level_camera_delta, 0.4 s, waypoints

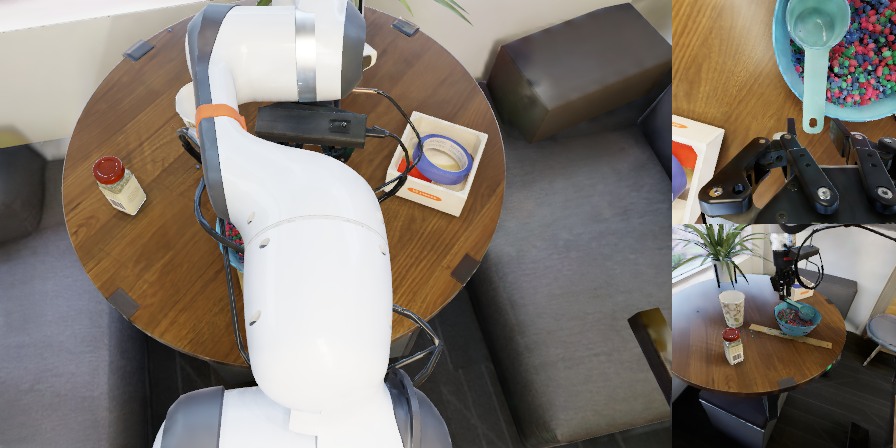R -33 707 460, -2 98 -18, -100 0 9, 40. Camera 791, 0 89 46, 100 0 0

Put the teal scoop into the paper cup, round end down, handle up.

R499512495501503500501
